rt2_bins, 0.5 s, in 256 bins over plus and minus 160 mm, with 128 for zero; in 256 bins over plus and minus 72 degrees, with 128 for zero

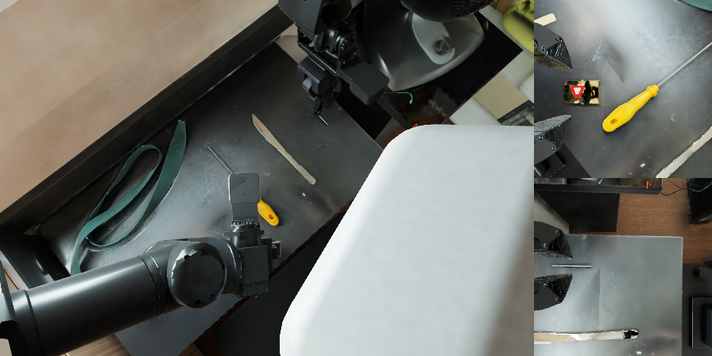R 358 -269 54, -17 0 -99, 0 100 0, 18. L 238 36 43, 13 -11 -99, -63 -78 1, 57. Camera 166 58 877, 18 -16 -97, -66 -75 0

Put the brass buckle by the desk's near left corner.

0 128 128 128 128 128 128 203 130 127 109 128 128 128 116
